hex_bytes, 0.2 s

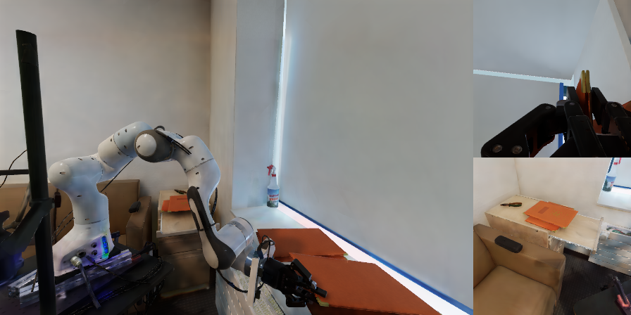R 234 422 474, 80 4 -60, -10 99 -6, 17. Camera 546, 0 11 99, 100 -3 0

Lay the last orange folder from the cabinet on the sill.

7CA827813800800800FFD
